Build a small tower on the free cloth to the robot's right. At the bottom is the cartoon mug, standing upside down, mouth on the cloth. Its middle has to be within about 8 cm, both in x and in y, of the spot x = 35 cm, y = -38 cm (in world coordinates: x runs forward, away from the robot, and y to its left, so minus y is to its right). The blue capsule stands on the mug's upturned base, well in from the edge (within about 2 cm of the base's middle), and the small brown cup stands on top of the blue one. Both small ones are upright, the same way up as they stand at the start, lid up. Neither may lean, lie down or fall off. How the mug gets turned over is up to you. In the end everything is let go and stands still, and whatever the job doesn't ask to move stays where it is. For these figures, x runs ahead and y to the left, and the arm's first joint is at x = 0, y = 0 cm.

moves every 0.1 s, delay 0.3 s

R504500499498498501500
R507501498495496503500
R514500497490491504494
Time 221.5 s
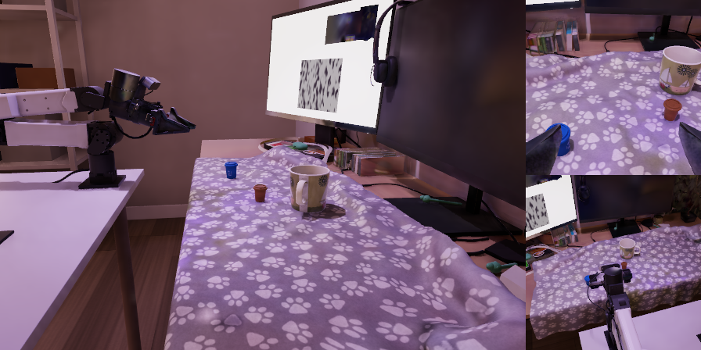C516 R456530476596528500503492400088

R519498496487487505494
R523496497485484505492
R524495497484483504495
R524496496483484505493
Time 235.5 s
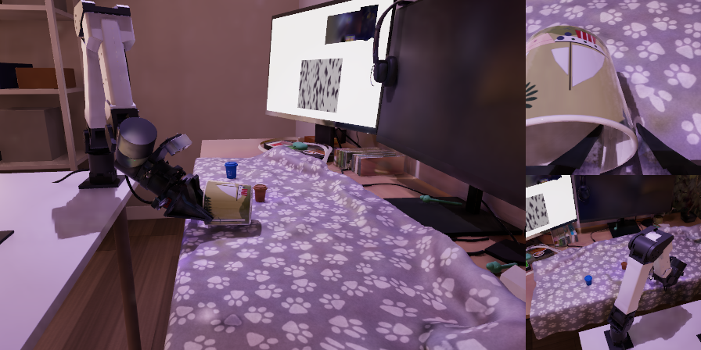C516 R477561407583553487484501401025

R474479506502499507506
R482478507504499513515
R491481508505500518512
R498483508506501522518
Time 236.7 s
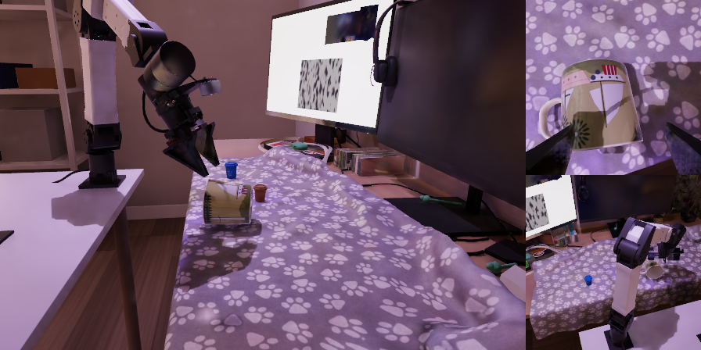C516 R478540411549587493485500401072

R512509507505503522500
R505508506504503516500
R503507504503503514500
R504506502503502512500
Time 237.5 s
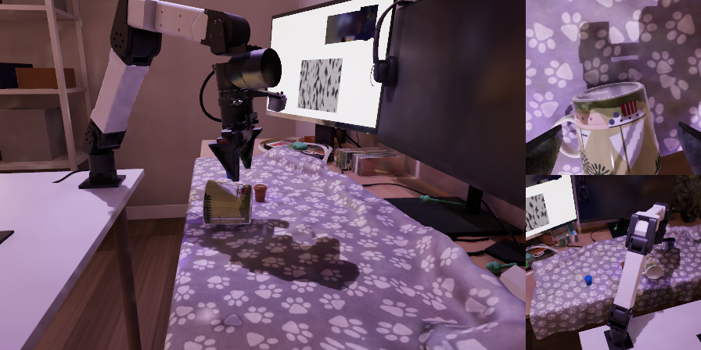C516 R491543414509600498482500402087

R500507502502501509500
R499506502502501508500
R497504503502501506500
R496502503502501504500
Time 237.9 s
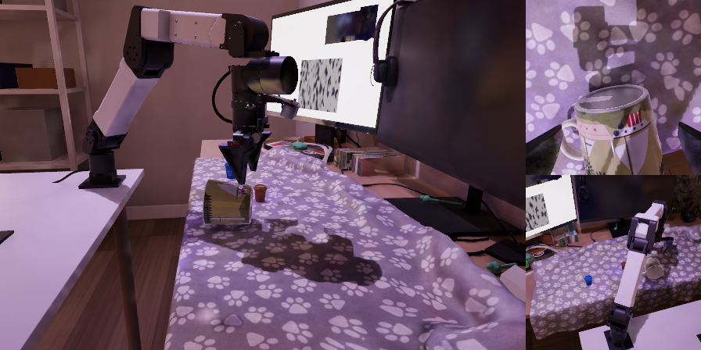C516 R493544414500600500481500402087

R496502502501501502500
R496503501
R497502500
R498500500
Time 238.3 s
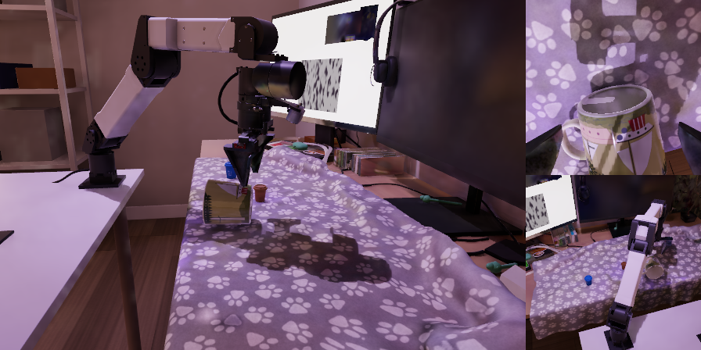C516 R494545414496600501481500402087

R498500500
R498500501
hold
hold
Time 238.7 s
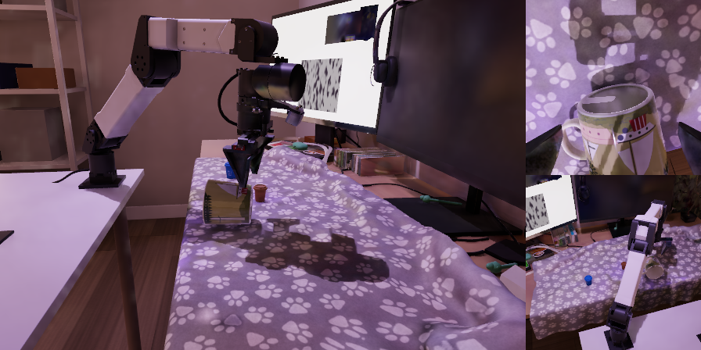C516 R493546414495600501481500402087

hold
R499505501501497502500
R498510501501495503500
R497521502501491504500
R497529502501489504500
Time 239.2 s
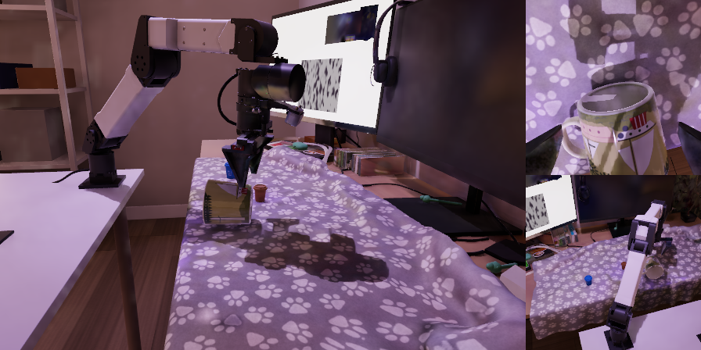C516 R493546415495600502480500402087

R499531500500490503500
R500530500500492502500
R500522499500494501500
R501514499500496500500
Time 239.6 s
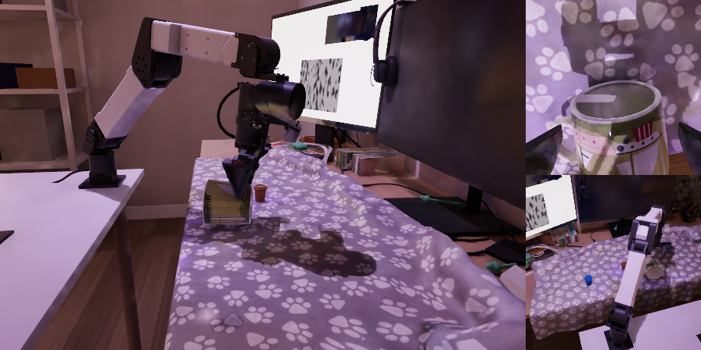C516 R491553415489599502489501401087

R502507500500498500475
R501504500500498500475
R501503500499499500484
R501503500500499500483
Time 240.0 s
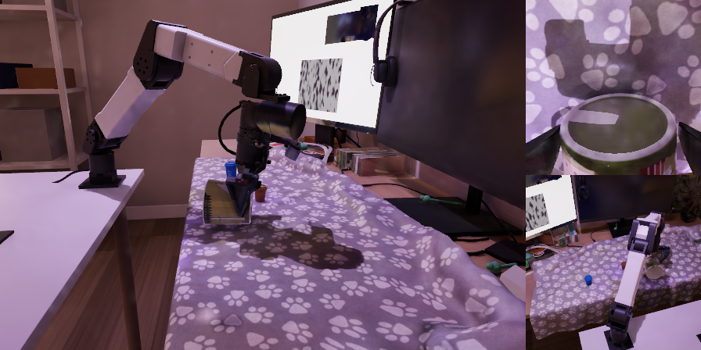C516 R490560415487599502494501400083

R501503500500499500483
R501497499499500498490
R501492499498500495490
R502486498496502489490
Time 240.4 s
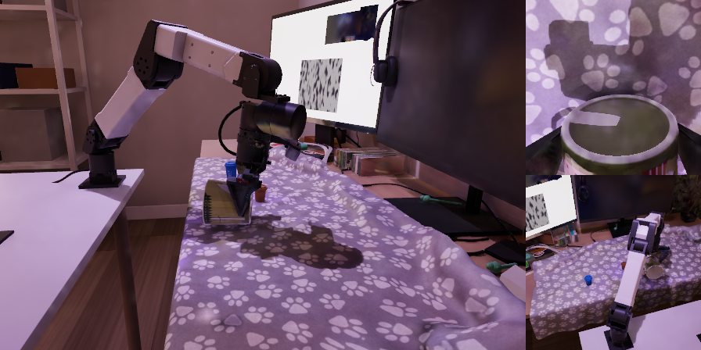C516 R490560415487599502495501400079

R503480496494504484490
R506476494493506480490
R509476493492507478490
R510478492491507478490
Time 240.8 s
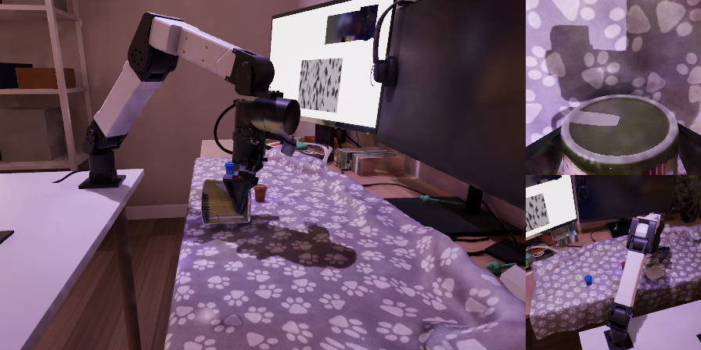C516 R490559415494600499494499400079

R511478491491507478490
R512477489491507477490
R512476487491507476490
R513476485491507476490
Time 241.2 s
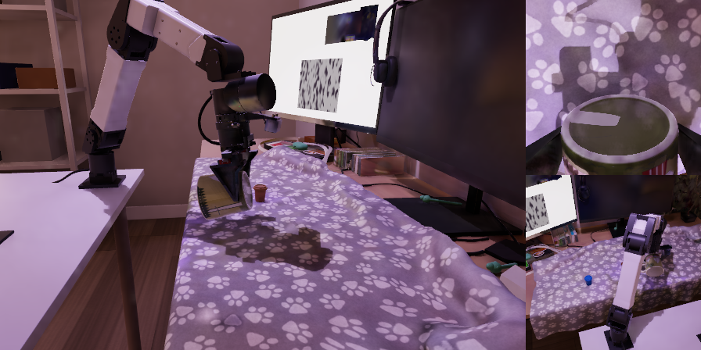C516 R490553414516598490485492401079

R514476484491506476490
R515476483490506475490
R515476482490506475490
R516476480490506474490
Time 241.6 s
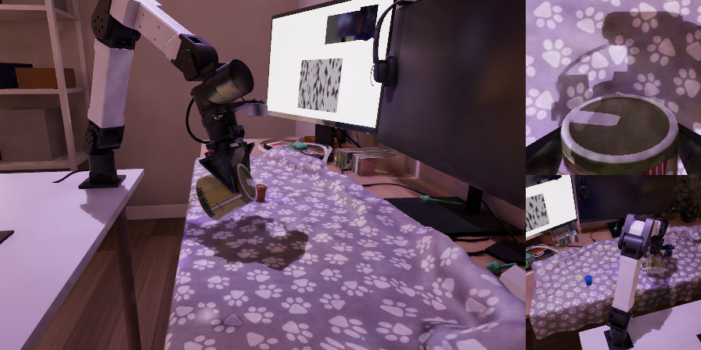C516 R491549411537590479474488404079

R516475479489506474490
R516476479489506474490
R516477479489506473490
R516479478488506473490
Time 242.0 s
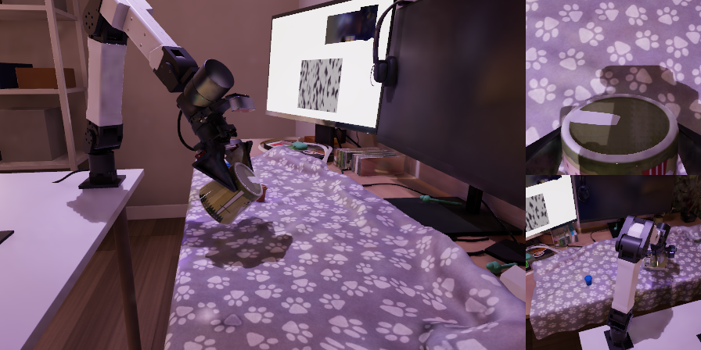C516 R492547406555577468464487408079

R516480478488506473490
R514483480488506473490
R513484481488507473490
R511485483487507473490
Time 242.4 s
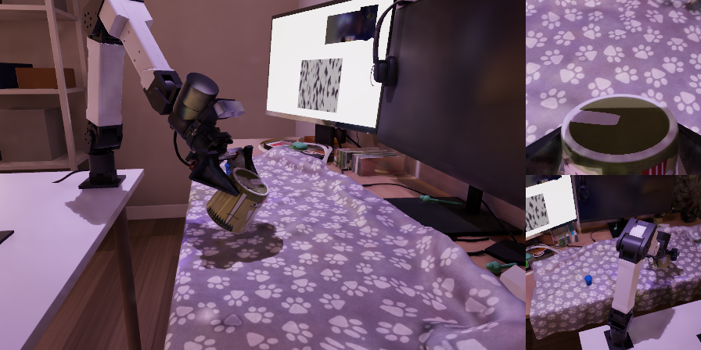C516 R495547400569558456453489412079

R509484485487507474490
R507484491490504481490
R504486494493503485490
R504489496494503487490
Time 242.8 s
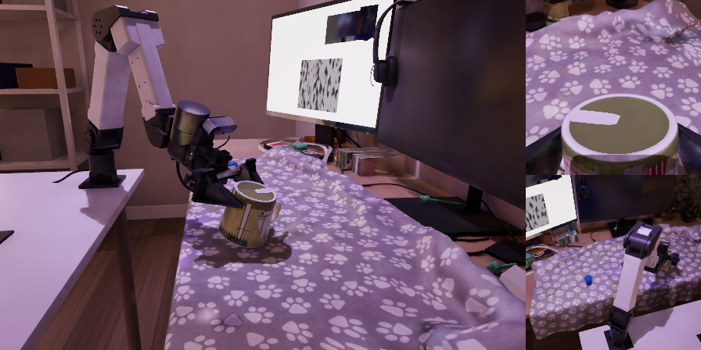C516 R497549395577533445444494418079

R503490496494503487490
R503492497494502488490
R503492499495501491490
R503494500497500494490
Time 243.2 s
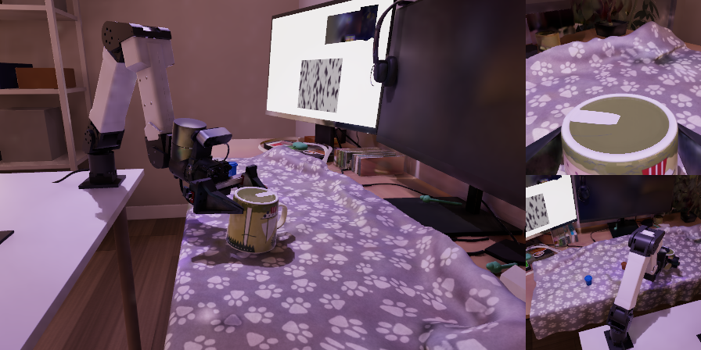C516 R498550393577519440439497421079

R503497501497500495490
R503497501498500496490
R502496502
R503496502
